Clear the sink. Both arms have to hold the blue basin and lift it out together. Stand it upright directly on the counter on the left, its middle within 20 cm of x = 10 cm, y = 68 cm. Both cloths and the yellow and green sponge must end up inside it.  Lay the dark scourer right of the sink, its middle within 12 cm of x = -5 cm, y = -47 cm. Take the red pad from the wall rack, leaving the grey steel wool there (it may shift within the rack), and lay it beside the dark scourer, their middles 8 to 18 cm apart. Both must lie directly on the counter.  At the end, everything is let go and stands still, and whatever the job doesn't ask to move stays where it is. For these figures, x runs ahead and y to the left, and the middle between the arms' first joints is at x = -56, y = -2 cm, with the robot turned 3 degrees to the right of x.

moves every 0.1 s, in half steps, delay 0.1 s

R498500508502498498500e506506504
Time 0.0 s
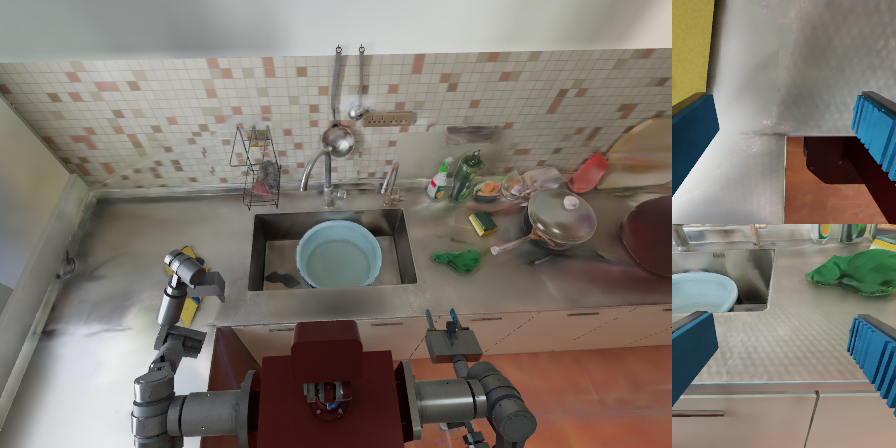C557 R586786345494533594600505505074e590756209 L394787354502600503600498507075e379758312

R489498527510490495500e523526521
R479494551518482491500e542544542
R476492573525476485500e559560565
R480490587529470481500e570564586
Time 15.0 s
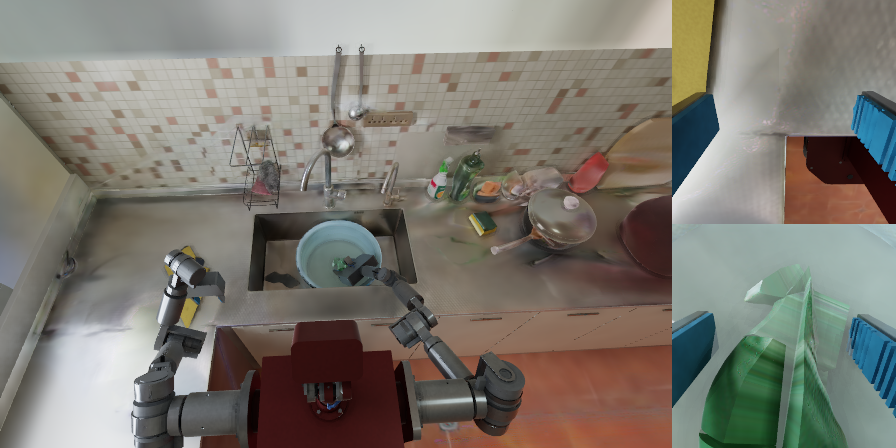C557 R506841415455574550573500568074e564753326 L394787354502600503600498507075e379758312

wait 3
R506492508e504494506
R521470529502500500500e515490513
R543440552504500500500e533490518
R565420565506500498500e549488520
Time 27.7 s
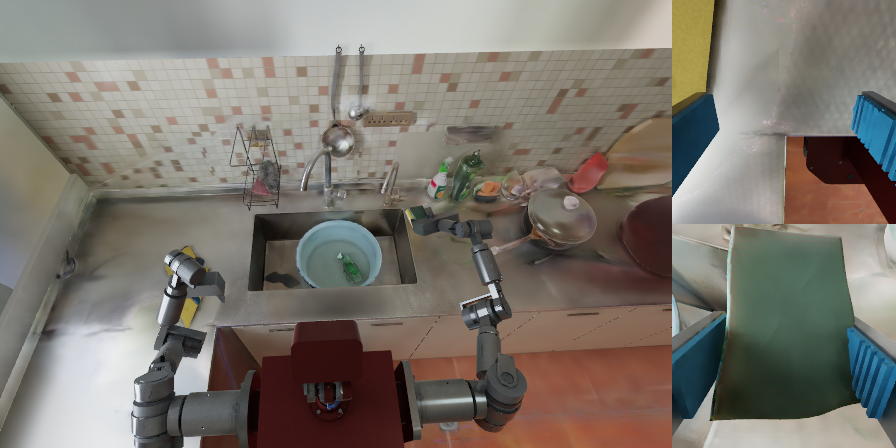C557 R566790441474571565593501537056e610743331 L394787354502600503600498507075e379758312

R327514485501482514490e431510513
R434506493500494506490e474502505
R488500499
hold
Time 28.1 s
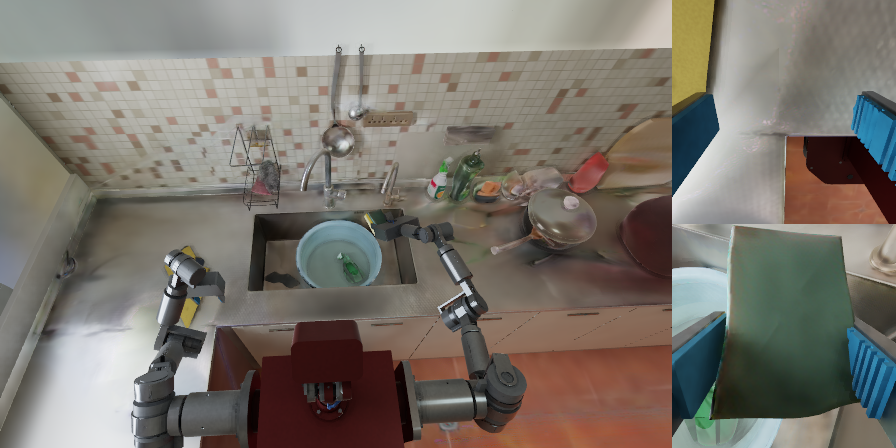C557 R543793438464570562590507543056e598745333 L394787354502600503600498507075e379758312

hold
hold
R488522497e488506499
R459578488496502496490e458524494
R425638470494502492490e421540486
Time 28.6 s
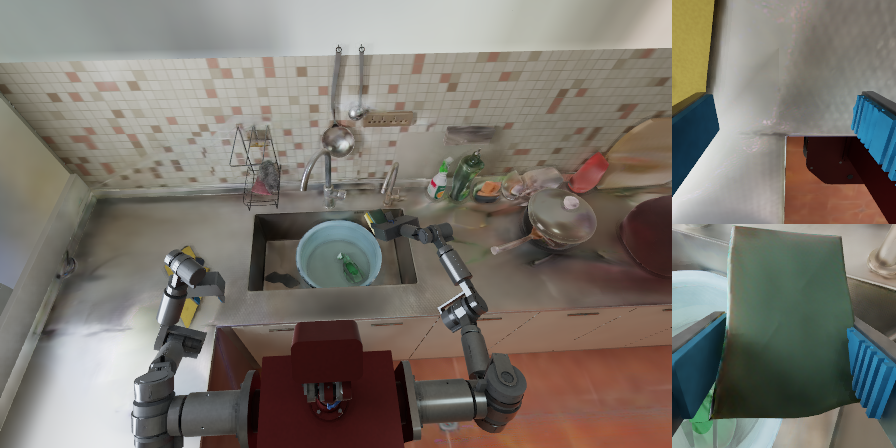C557 R540799438466570563591506542056e593747332 L394787354502600503600498507075e379758312

R403670447497498490490e401548473
R394666425497494490490e398546465
R408630423498494492490e412536464
R439578445500496496490e443522473
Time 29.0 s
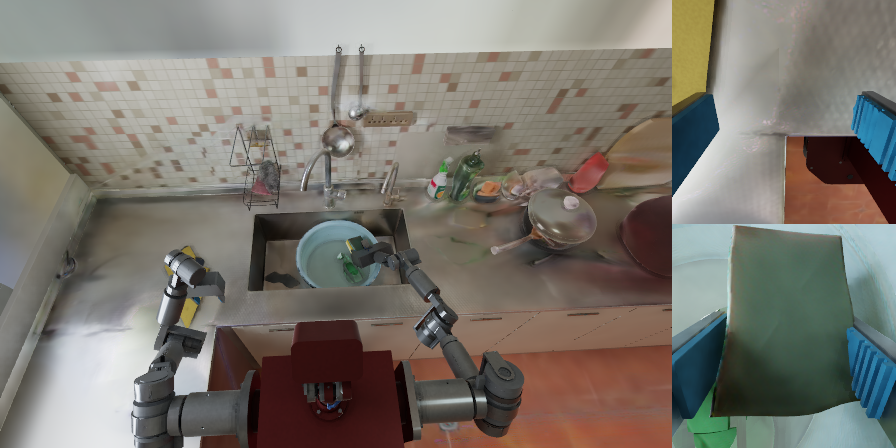C557 R520833424470574560590501544055e577755327 L394787354502600503600498507075e379758312

R471526477e479506489
R496502498
hold
hold
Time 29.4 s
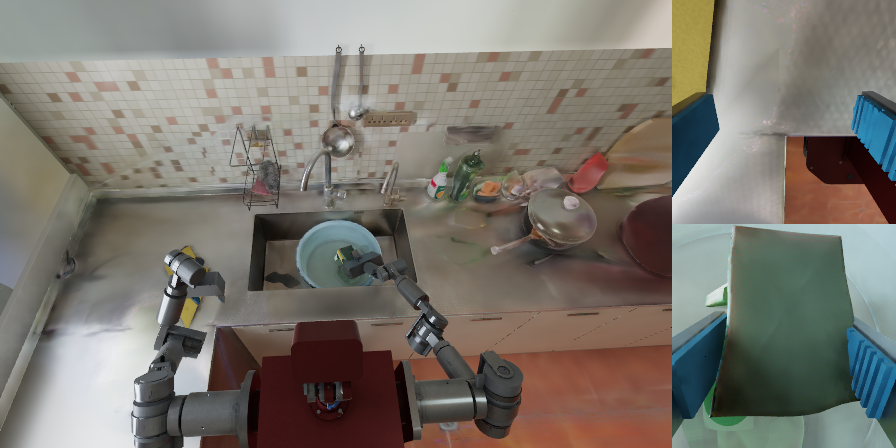C557 R515835421469573560589501545055e572757325 L394787354502600503600498507075e379758312

hold
hold
R502500500500498498520
R500500500500498498520
R500502500500500500507
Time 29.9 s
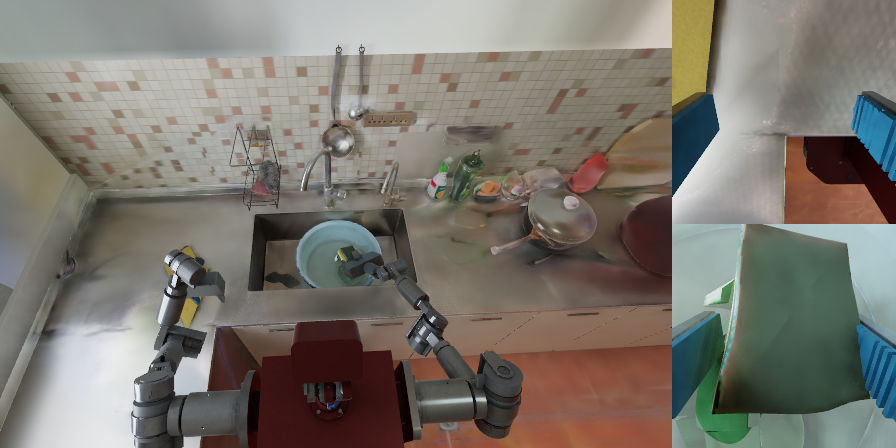C557 R516836421469574560589500546074e572757325 L394787354502600503600498507075e379758312

hold
hold
hold
hold
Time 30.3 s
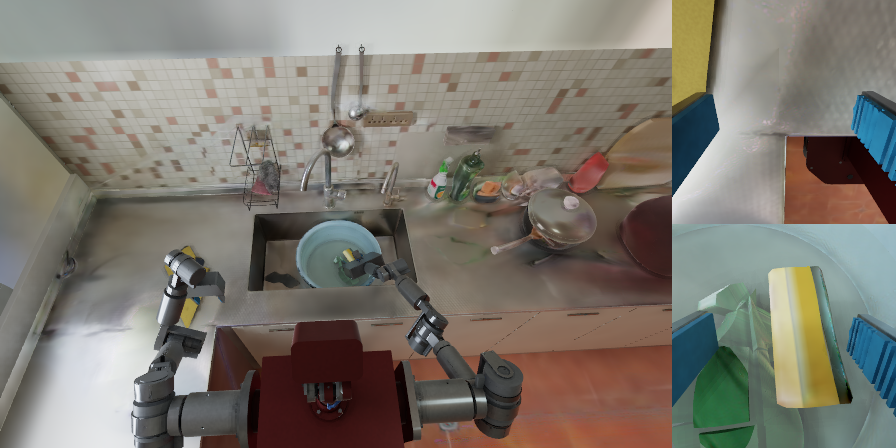C557 R517836421470574560589500546074e572757325 L394787354502600503600498507075e379758312

hold
hold
hold
hold
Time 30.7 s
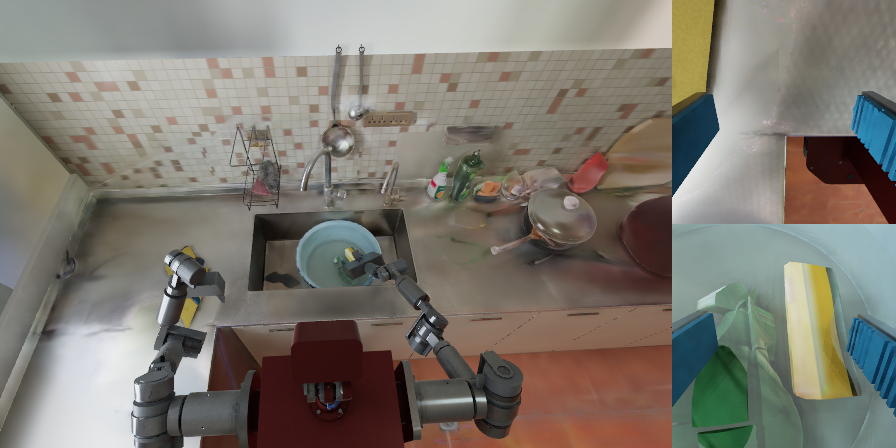C557 R517836421470574560589499546074e572757325 L394787354502600503600498507075e379758312

hold
R504492504498504504500e510500502
R512470509495510516500e536502506
R521446511491514528500e566504507
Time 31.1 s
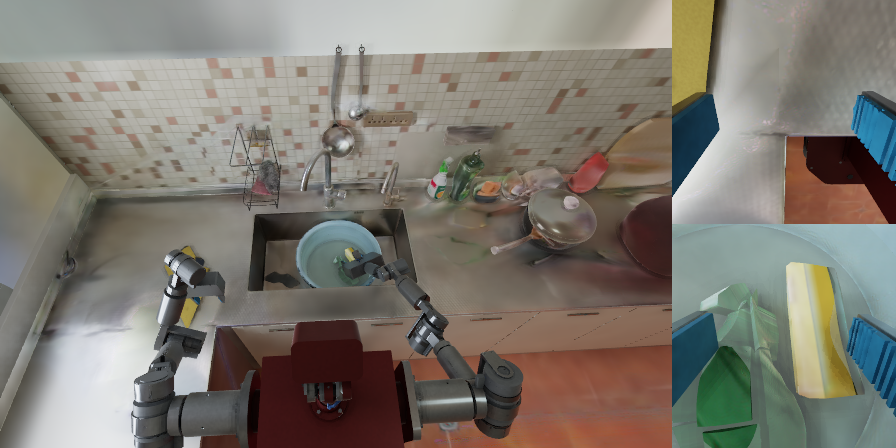C557 R517834421467573559590506543074e576757325 L394787354502600503600498507075e379758312

R532430508488516531500e582502506
R532426498488514531500e584500500
R525434487489508525500e572498498
R521458489491506514500e546496498
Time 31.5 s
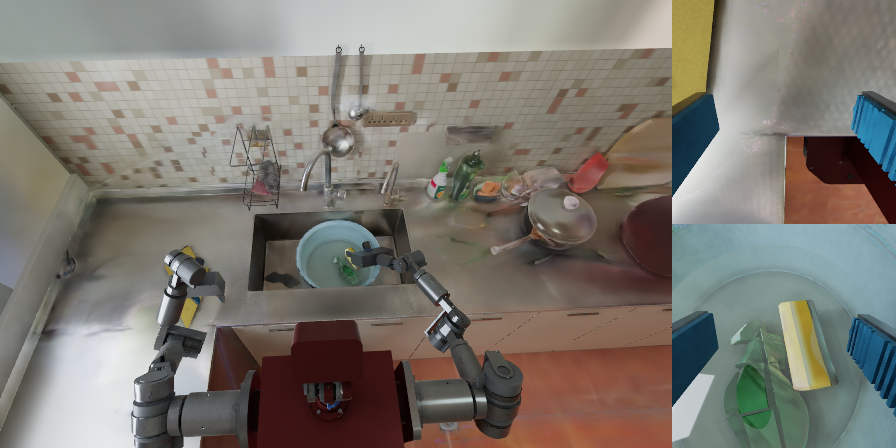C557 R523818422457570557590529533074e590757326 L394787354502600503600498507075e379758312

R512486497e518498499
hold
hold
hold
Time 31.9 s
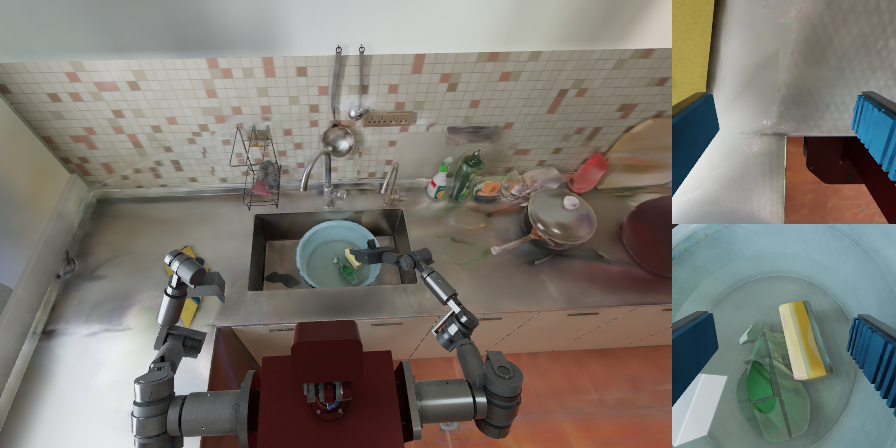C557 R524816421456570556590531531074e596757325 L394787354502600503600498507075e379758312

hold
R512494503500504506500e514502495
R546482504497518520500e549506484
R582468504494530532500e581508472
R598462497492534536500e594504461
R593462491492530532500e588498460
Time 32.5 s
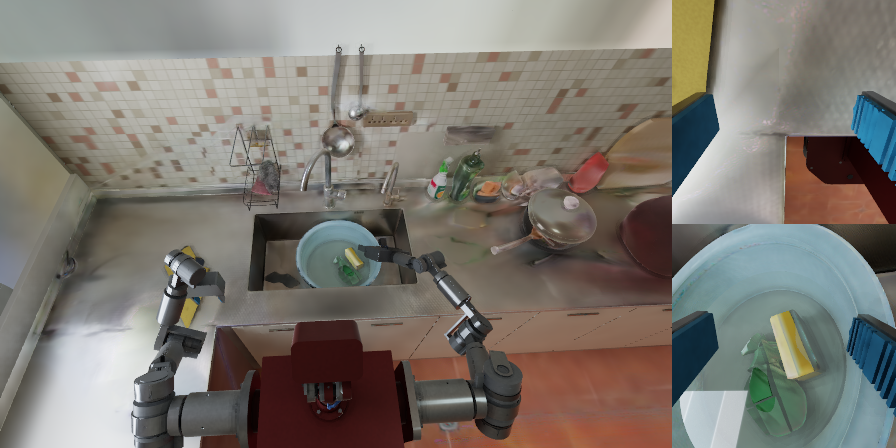C557 R538810421453563562585551512074e607758321 L394787354502600503600498507075e379758312

R561476491495518520500e557496473
R526490497498508508500e523498487
R506498500
hold
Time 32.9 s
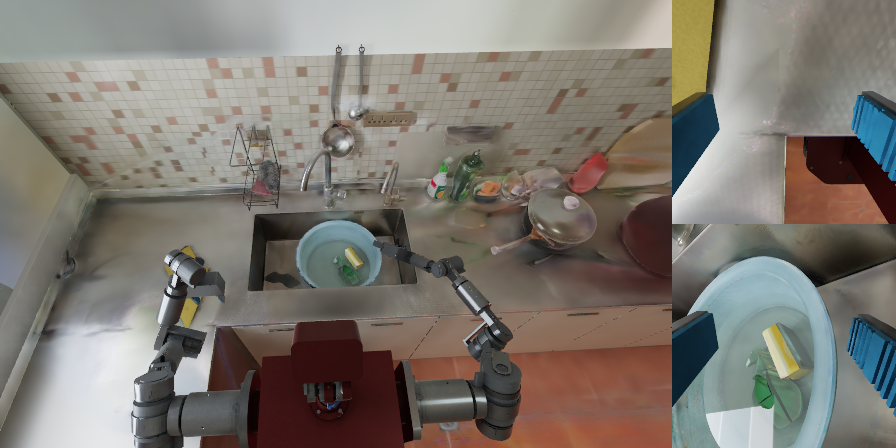C557 R546806420453560565581559504074e616757317 L394787354502600503600498507075e379758312

hold
hold
L493502514504494500500e496500498
L476504549516478505500e490500496
L448502586532462510500e482500491
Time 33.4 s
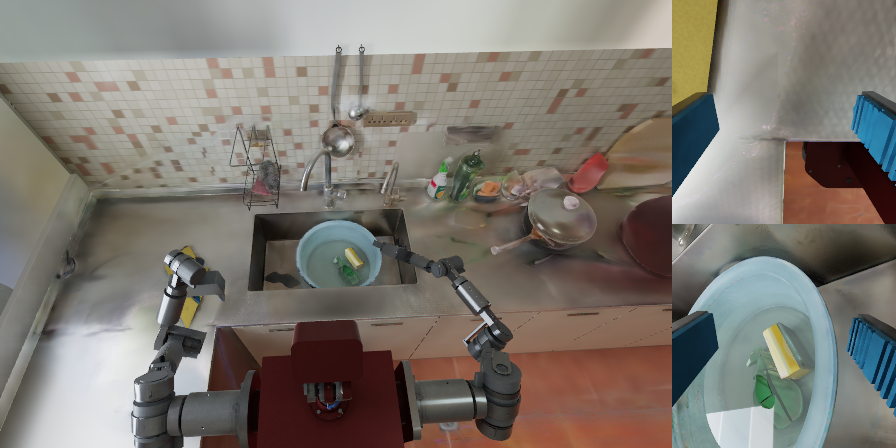C557 R546806420453560565581559504074e616757317 L392787359500600509599498515075e378758312

L423494608541456512500e477500487
L409486608543458516500e477500487
L412478588537466516500e481498489
L441480553523482511500e486498493
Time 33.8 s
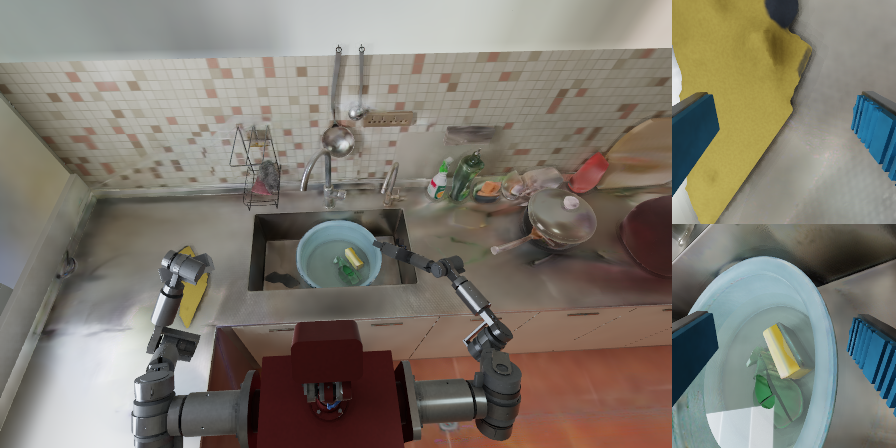C557 R546806420453560565581559504074e616757317 L375784381483592537590499543075e375758310

L477492519508494504500e494500498
L496500502
hold
hold
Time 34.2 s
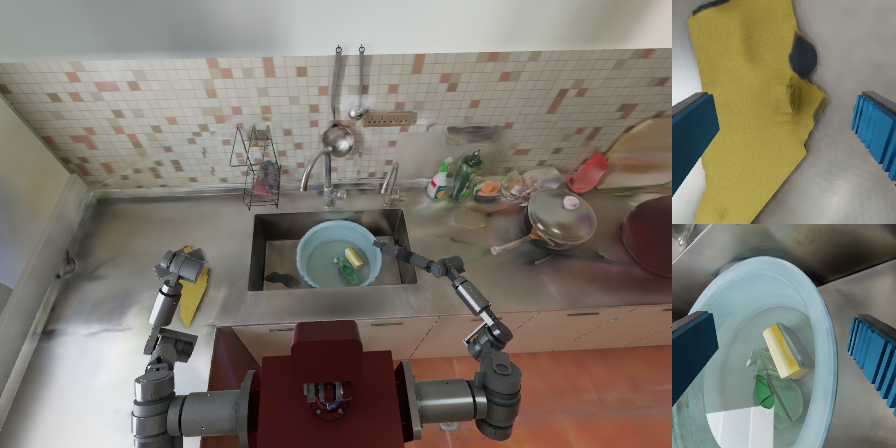C557 R546806420453560565581559504074e616757317 L371783383480590539589499546075e373759308

hold
L498524508e500510492
L493578520500498500500e503528472
L489618519e504542458
L490600509e504534462
L496544502e501514482
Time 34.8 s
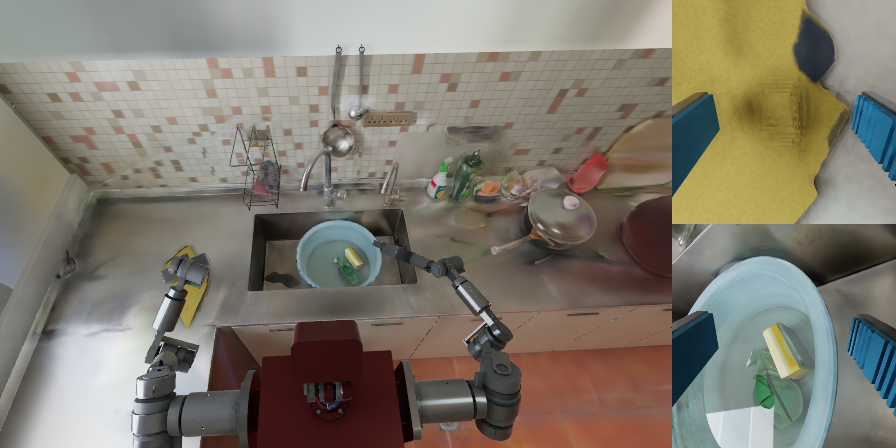C557 R546806420453560565581559504074e616757317 L369802387480590540588499547075e374763304

L500510500
hold
hold
hold
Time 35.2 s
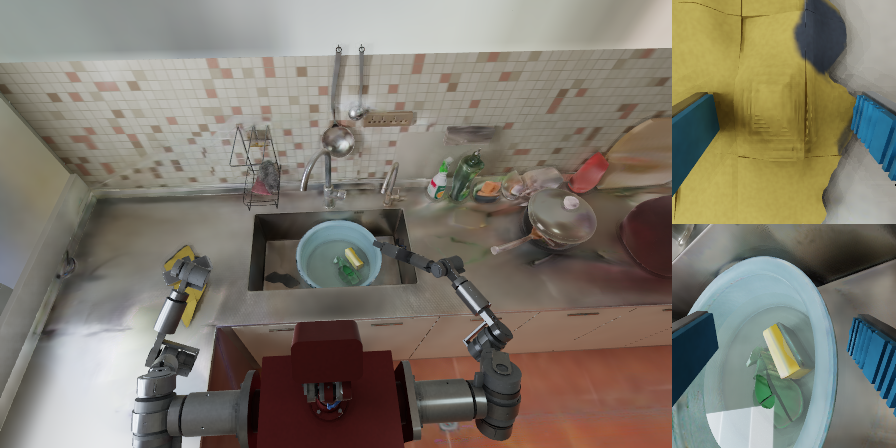C557 R546806420453560565581559504074e616757317 L369802388480589540588499547075e374764302

L500500498500498500460
L500500498500498500460
L500500500500500500460
L500502500500502500460
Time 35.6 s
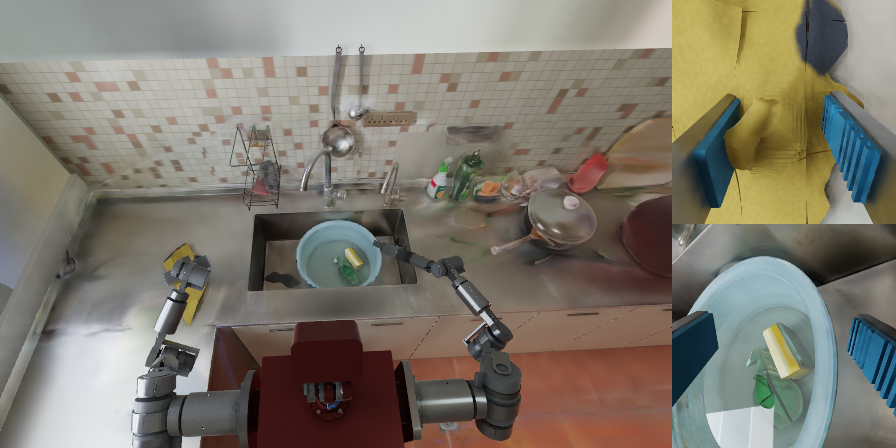C557 R546806420453560565581559504074e616757317 L369802388479589540588499548035e374764302

L500502500500502500467
L500500500500500500467
L500500498500500500467
hold
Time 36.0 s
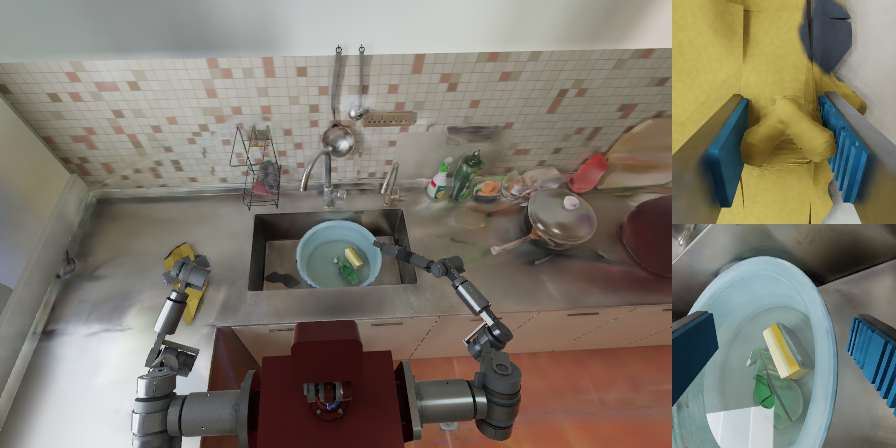C557 R546806420453560565581559504074e616757317 L369802388480589541588498548035e374764302

hold
hold
hold
L504480506502506500490e496490508
L511422523506520498490e481468523
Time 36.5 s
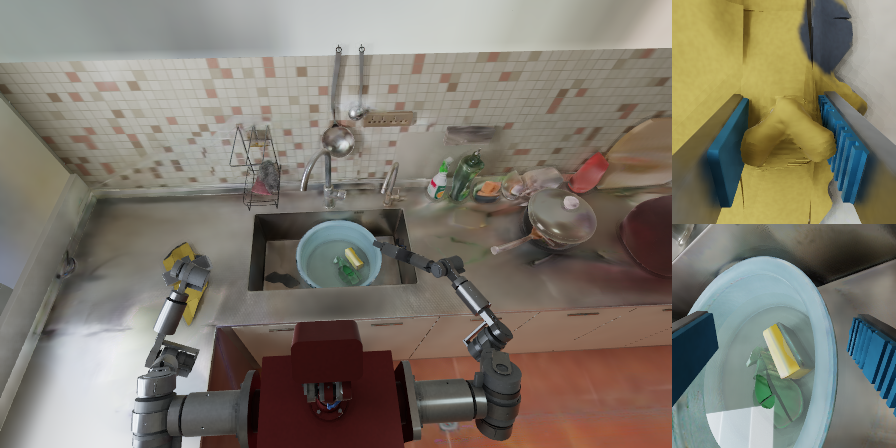C557 R546806420453560565581559504074e616757317 L370802388481589541589498546034e372762304

L520354533512536499490e464440540
L527310529520546501490e454420542
L529306511522552505490e452416536
L524338493518546509490e461426524
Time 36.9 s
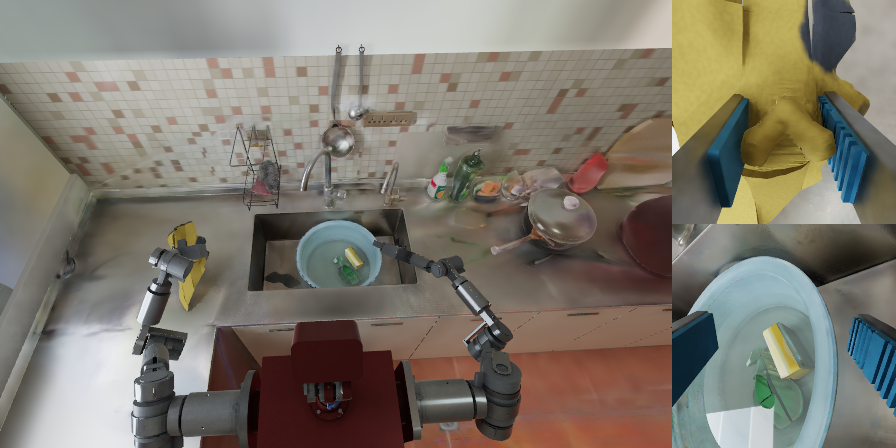C557 R546806420453560565581559504074e616757317 L376767392496584554599496514034e366751309

L513398489512528509490e475452513
L504460494506510504490e490482503
L500492500
hold
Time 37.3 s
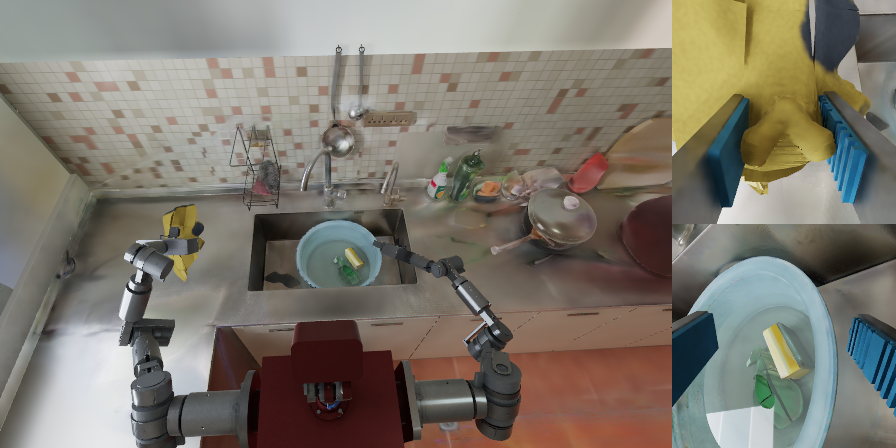C557 R546806420453560565581559504074e616757317 L377753391500581559600499502034e362743312

hold
hold
hold
L523504515500506498490e510502506
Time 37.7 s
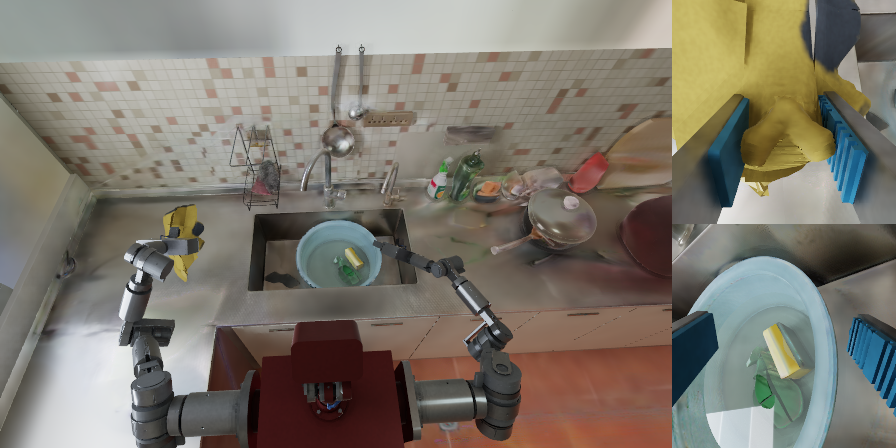C557 R546806420453560565581559504074e616757317 L377753391500581559600499502034e363743313

L586518550502522490490e535508524
L658528584505538480490e566514539
L707526596507544476490e588510550
L724518585511544479490e596504549
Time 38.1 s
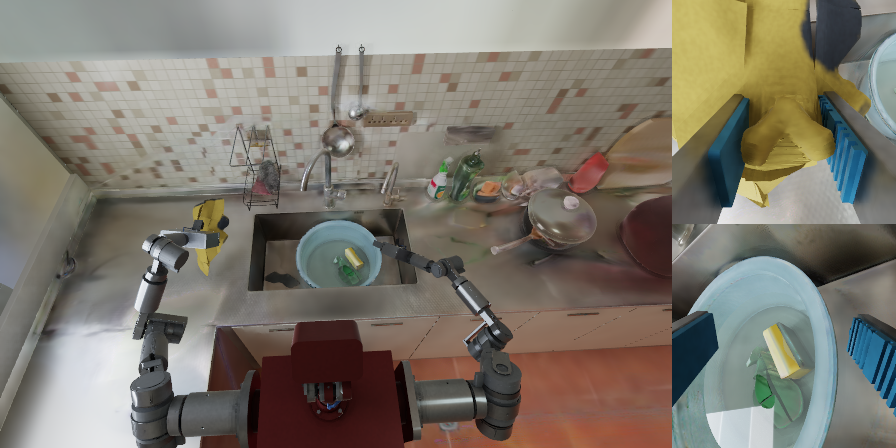C557 R546806420453560565581559504074e616757317 L407759406523578559597488478034e373745318

L695506560511538483490e582500536
L629498532509524488490e555496523
L549496512504508496490e522498509
L508500502
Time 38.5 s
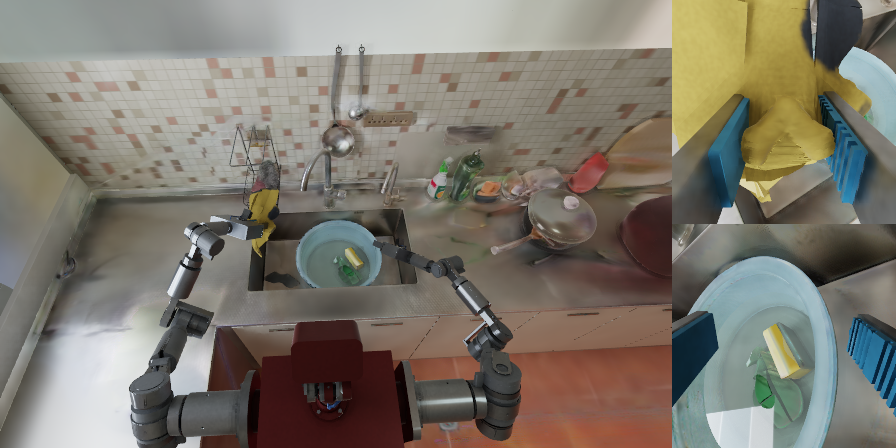C557 R546806420453560565581559504074e616757317 L436759414541571557589482459034e386745324

hold
hold
hold
L526510507500504500490e514500505
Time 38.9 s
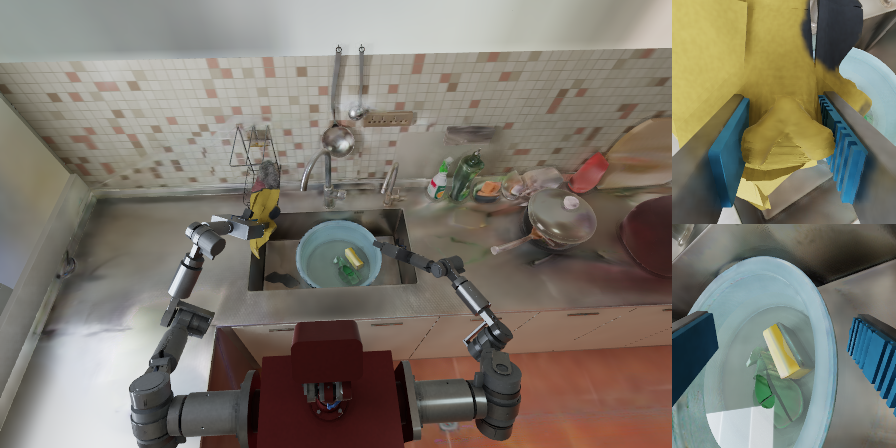C557 R546806420453560565581559504074e616757317 L435759414540571557589482459034e389745325

L597536521504514502490e550504510
L677560527510524504490e589508514
L728566515518532507490e616506512
L740558496524538509490e620500504
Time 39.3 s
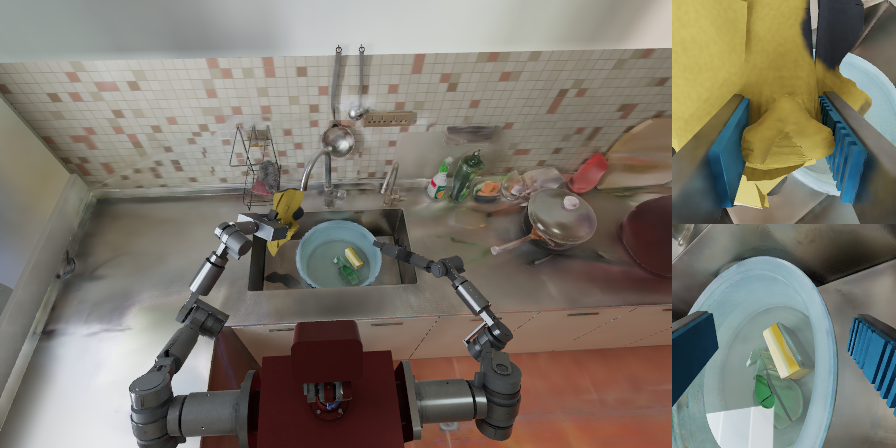C557 R546806420453560565581559504074e616757317 L468769419547568556582489444034e402745327

L711536480524534509490e604494499
L635514479516522507490e568492497
L555500491508510502490e526496497
L508500498
